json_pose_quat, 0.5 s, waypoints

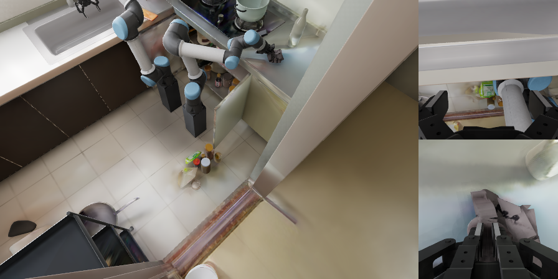R 471 -441 401, 68 -8 -73, 48 -69 53, 10. L -247 527 496, 5 -46 -89, 100 -4 8, 85. Camera -623 -1073 1486, 30 33 -89, 75 -66 0
{"right": {"position": [0.471, -0.441, 0.401], "rotation": [0.179, 0.861, 0.347, 0.325], "gripper": 0.010}, "left": {"position": [-0.247, 0.527, 0.496], "rotation": [0.188, 0.706, 0.668, -0.142], "gripper": 0.085}}

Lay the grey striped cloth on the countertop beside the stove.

{"right": {"position": [0.463, -0.440, 0.415], "rotation": [0.175, 0.862, 0.346, 0.326], "gripper": 0.062}, "left": {"rotation": [0.187, 0.703, 0.672, -0.139]}}
